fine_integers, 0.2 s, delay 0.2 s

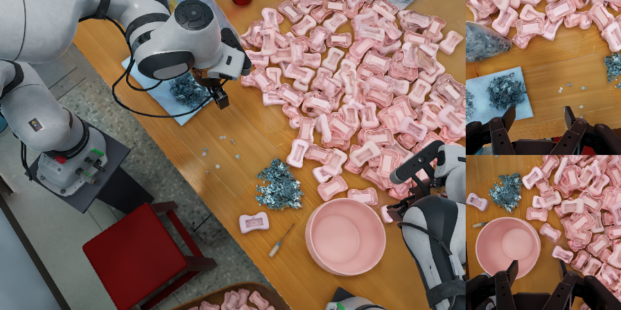R 278 -364 266, 4 12 -99, 92 -38 -1, 68. L 303 176 201, 8 -3 -100, -48 -88 -1, 78. Camera -61 -114 1125, 25 16 -96, 53 -85 0
27823,-36386,26550,-25468,-17000,-1547,6820,30336,17571,20123,30330,-7830,1242,7847

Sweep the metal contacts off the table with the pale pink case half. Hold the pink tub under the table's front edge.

26907,-33631,23432,-23985,-19723,-774,6194,27677,11791,17633,30042,-8669,711,7913
